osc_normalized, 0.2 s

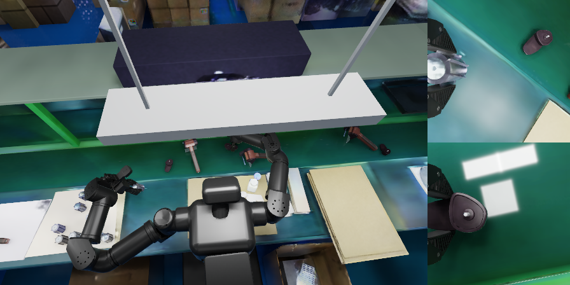R 565 -160 47, 0 -1 -100, 98 -22 1, 46. L 265 470 171, 21 -28 -94, -83 -56 -2, 45. Camera -192 35 1347, 53 -4 -85, -9 -100 -1

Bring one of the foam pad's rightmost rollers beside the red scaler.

[-0.003, -0.031, -0.007, 0.004, 0.009, -0.145, 1.00, 0.158, -0.329, -0.005, -0.092, 0.006, 0.150, 1.00]
